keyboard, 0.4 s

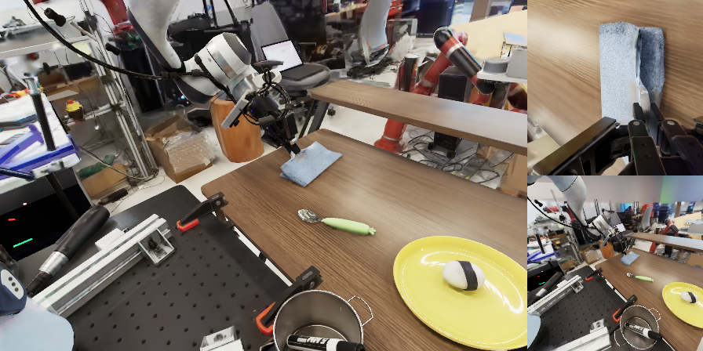R 24 379 694, 48 76 -44, -56 65 51, 9. Camera 419, -8 54 84, 99 15 0

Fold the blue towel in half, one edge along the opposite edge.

> z21
